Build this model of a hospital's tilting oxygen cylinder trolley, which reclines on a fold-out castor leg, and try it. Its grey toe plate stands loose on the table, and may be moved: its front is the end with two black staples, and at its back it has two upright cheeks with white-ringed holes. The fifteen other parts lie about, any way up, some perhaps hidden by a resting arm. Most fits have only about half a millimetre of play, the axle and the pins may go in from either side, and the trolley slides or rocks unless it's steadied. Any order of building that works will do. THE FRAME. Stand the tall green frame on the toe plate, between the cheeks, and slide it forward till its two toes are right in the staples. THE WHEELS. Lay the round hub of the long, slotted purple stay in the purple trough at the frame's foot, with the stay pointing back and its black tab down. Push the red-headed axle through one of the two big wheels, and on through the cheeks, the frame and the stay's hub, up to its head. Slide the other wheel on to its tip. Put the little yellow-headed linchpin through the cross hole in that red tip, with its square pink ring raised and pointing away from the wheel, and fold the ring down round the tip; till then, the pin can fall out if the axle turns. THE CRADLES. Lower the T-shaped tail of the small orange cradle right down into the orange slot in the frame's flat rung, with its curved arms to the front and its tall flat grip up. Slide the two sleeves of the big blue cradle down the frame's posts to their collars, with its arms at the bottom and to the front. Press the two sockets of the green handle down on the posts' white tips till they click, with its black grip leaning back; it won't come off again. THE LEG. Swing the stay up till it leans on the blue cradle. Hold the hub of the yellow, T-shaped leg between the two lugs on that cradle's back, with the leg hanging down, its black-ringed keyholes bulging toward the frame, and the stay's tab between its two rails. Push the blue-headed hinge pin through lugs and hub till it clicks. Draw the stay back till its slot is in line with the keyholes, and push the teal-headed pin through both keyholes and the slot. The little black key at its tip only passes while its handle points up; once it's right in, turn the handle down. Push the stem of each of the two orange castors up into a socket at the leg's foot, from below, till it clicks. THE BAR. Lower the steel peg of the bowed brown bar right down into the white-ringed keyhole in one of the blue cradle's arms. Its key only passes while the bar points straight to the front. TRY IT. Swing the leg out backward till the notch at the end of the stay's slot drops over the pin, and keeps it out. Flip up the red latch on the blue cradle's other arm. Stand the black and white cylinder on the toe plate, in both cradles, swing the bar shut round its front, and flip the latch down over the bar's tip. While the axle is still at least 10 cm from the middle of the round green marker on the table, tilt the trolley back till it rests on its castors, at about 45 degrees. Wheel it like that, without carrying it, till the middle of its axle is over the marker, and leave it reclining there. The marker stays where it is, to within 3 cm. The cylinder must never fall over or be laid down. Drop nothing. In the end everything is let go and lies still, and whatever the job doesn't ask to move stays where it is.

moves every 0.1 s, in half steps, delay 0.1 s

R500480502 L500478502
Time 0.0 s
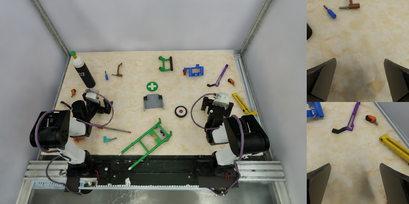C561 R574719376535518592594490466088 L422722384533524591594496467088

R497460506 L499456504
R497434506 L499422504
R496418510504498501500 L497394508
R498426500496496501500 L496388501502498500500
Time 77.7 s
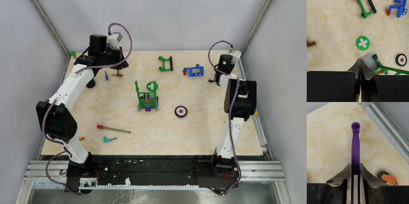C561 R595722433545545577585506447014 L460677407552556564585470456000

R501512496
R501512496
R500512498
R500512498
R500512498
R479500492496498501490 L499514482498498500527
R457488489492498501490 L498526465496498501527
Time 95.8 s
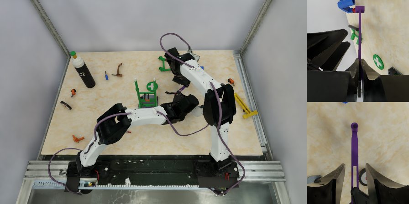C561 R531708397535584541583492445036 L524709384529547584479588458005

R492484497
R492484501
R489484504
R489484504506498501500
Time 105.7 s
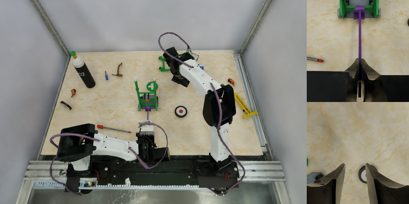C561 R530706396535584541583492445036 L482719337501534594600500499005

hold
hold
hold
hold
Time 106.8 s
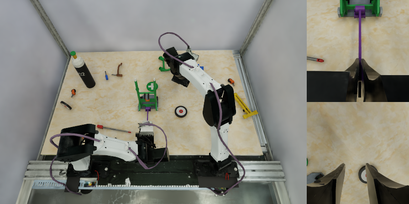C561 R530706396535584541583492445036 L482720337501534594600500499005

L500522500
L500522502
L500520502
L498516500
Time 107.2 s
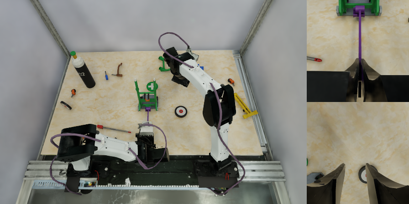C561 R530706396535584541583492445036 L482722337502534594600498499005

L498514502
L498514502
L498514502
L498510500
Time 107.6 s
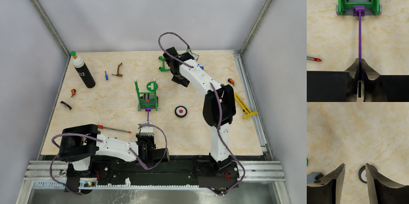C561 R530706396535584541583492445036 L482722337501533594600499499005

L498508500
L498506498
L498506498
L498504498
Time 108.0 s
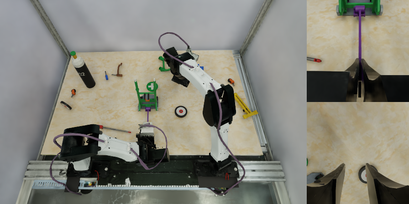C561 R530706396535584541583492445036 L482723337501533595600500499005

hold
hold
hold
hold
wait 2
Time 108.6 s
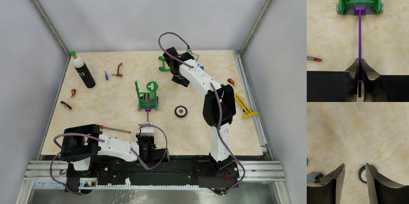C561 R530706396535584541583492445036 L482723337501533594600500499005

hold
L502500498498500498522
L502500498498500498522
L502498500498500498519
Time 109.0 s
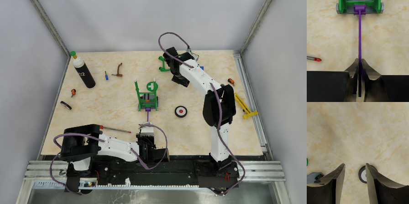C561 R530706396535584541583492445036 L482724337501535594600500499024

L502494502
L500494502
L500492502
L500494502
L501484496504500501500
L504476490
L504458488504500503500
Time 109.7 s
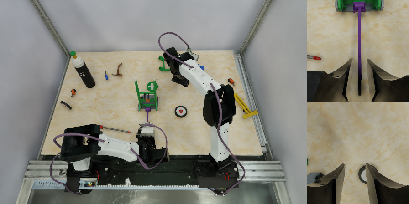C561 R530706396535584541583492445036 L482724337501536593600501499026

L512440488504498503500
L516416499503498507500
L514400511500498510500
L501388533499498520540
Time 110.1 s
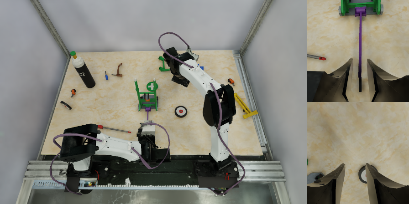C561 R530706396535584541583492445036 L483717336498536593600505500026

L491378551497498528540
L477376567496498536540
L468378570493502541525
L455402561485504540520
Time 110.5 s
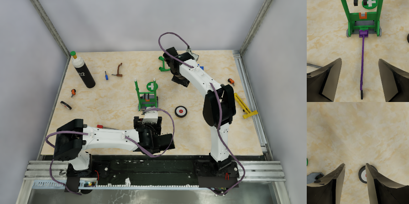C561 R530706396535584541583492445036 L482701344491536593599512504074

L448424558480504537509
L447444550478504533500
L444466545474502524500
L440478543471502515500
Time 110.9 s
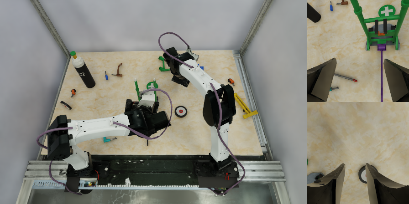C561 R530706396535584541583492445036 L471690355481542589595531506088

L437486540470502509500
L433486537469502503500
L434490532470504499500
L437496528470504497500
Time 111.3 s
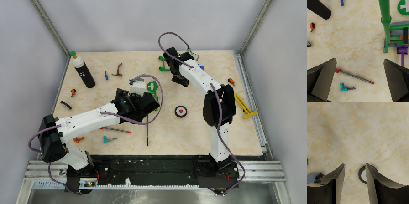C561 R530706396535584541583492445036 L459688362476552582594535506088

L436508522468508497500
L434520517468510497500
L435528515466514496500
L439532516468516495500
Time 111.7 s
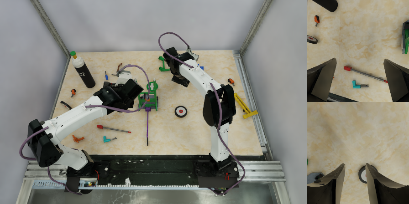C561 R530706396535584541583492445036 L445689365473563573594535504088

L446534519471520491500
L450536520473522489500
L453540525476528486500
L456540533481530483500
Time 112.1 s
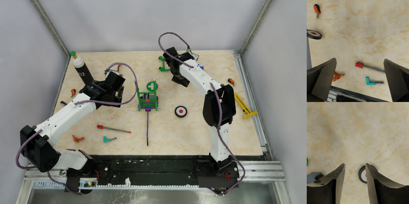C561 R530706396535584541583492445036 L431694367474575561594534498088

L462540536485534479500
L462536542494536477500
L463534549500540476500
L463530553506542475500
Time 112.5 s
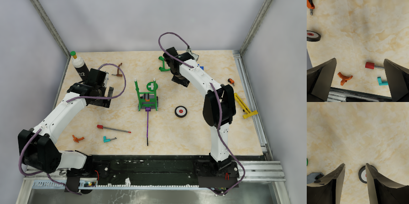C561 R530706396535584541583492445036 L417703368485585551596525487088

L461522554514544476500
L458516556522546479500
L456512556526546480500
L451504553533546485500
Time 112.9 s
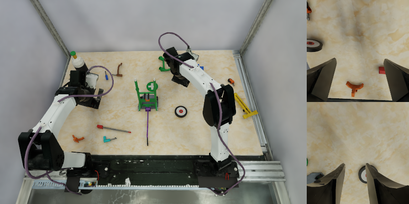C561 R530706396535584541583492445036 L404710371498586551596516477088

L447496552540548489500
L447494548542546491500
L444486543549546496500
L440476541555546501500
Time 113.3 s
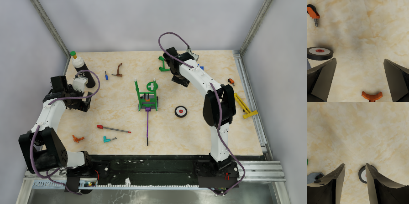C561 R530706396535584541583492445036 L393713372507581558594514469088

L451474538552544505500
L450466532555542509500
L452462531557542514500
L459466526553538513500
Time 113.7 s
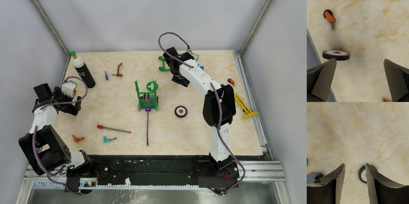C561 R530706396535584541583492445036 L382714372513571569591520463088

L464466522550534516500
L474466524548532518500
L476472520544530517500
L478474521538526516500
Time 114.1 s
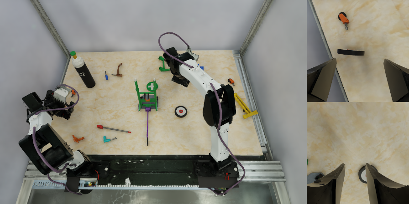C561 R530706396535584541583492445036 L373713370515560579586531460088

L490472525532524513500
L496482526529522511500
L500492522523520508500
L497500520521516506500
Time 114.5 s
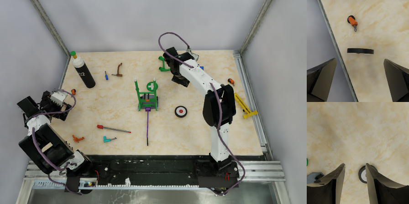C561 R530706396535584541583492445036 L370712371516553583582540459088

L495500519521516506500
L495498519521516508500
L495498517521516508500
L499494518519514507500
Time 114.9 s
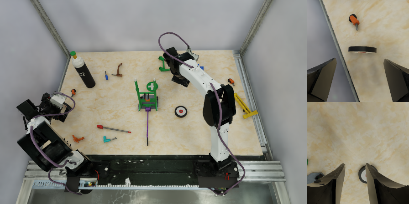C561 R530706396535584541583492445036 L367714371516550585580544460088

L505490519517514505500
L507488519516514503500
L509488520514512502500
L510490516512512500500
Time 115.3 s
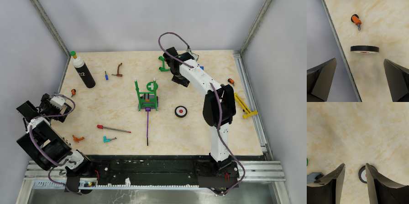C561 R530706396535584541583492445036 L367714371516548586579547460088

L510490516512512500500
L510492514510510500500
L507494509508508499500
L505494505504504501500
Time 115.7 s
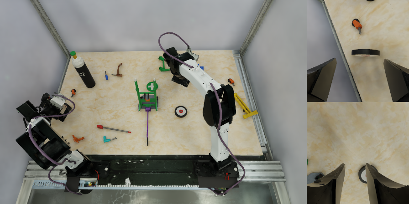C561 R530706396535584541583492445036 L367713373519544588577548459088

L504496503
hold
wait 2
L499516506500500500500
L498530512
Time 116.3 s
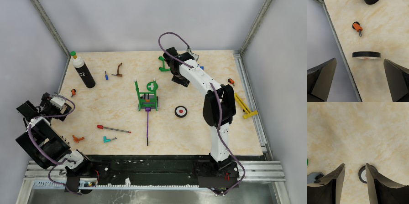C561 R530706396535584541583492445036 L368713373520543588577549459088

L499544518500502498500
L498550522
L499530520
L497522520
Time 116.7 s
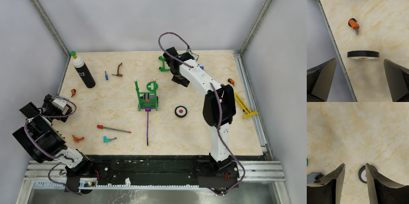C561 R530706396535584541583492445036 L367720374521544587577548458088

L495518519
L497522518
L500522512
L500518510
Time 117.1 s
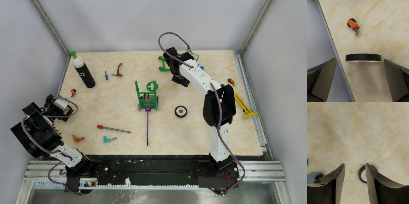C561 R530706396535584541583492445036 L367723377522543588576549457088

L498514512
L498518512
L498522510
L499522508
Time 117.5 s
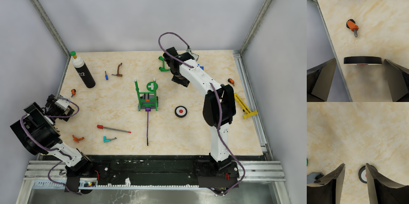C561 R530706396535584541583492445036 L367724378522542588575550457088

L497520508
L497514506
L497510504
L498508502
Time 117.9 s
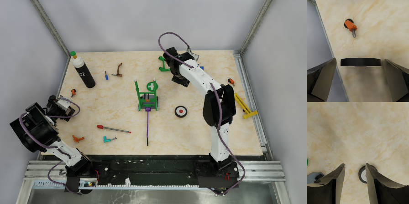C561 R530706396535584541583492445036 L367726379523541588575550457088

L498508502
L498508502496496499500
L498508502496496499500
L496508499496496499500
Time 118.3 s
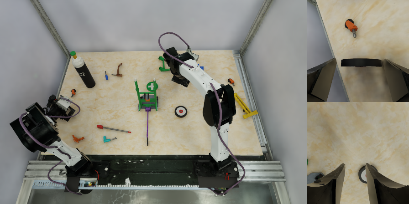C561 R530706396535584541583492445036 L367727379522542588575550457088

L496506499
L496504499
hold
hold
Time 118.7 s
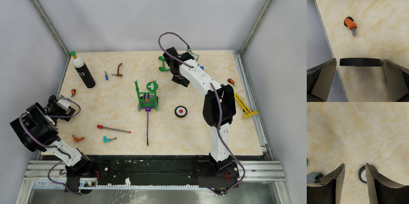C561 R530706396535584541583492445036 L367727379521543588576549458088

hold
hold
hold
L500498500500500500469
L502498500500500500469
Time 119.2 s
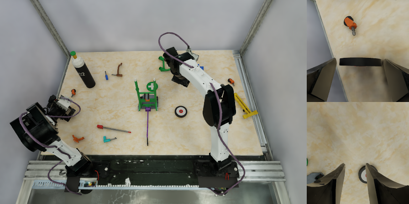C561 R530706396535584541583492445036 L367728379521543588576549458084

L502498500500500500478
L500498500500500500488
L500498500500500500488
L500498500500500500488
L498486500
L498474498
L498460498
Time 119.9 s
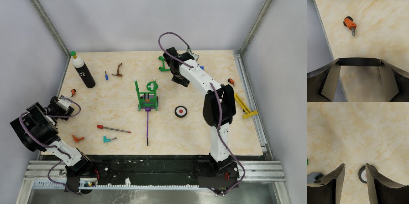C561 R530706396535584541583492445036 L367728379521543588576549458070

L498446500
L495436503
L491432507
L491446507
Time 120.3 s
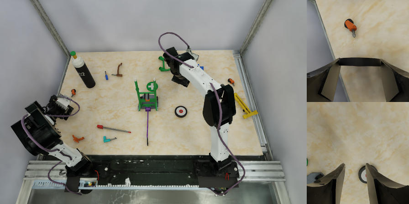C561 R530706396535584541583492445036 L368723378521544587577547457070

L493464505
L495474505
L493478505
L493476507
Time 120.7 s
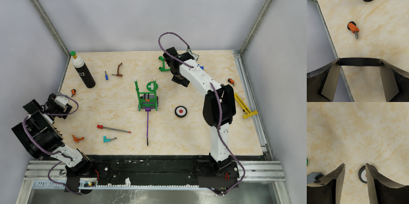C561 R530706396535584541583492445036 L368721378522544587577547457070

L490474509
L490474509505502505490
L493478507
L497488504
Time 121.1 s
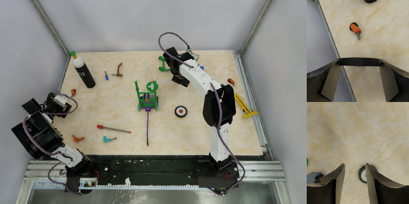C561 R530706396535584541583492445036 L367718379521544587577548457070

hold
hold
hold
L523502498498508498490
L545504497498516498490
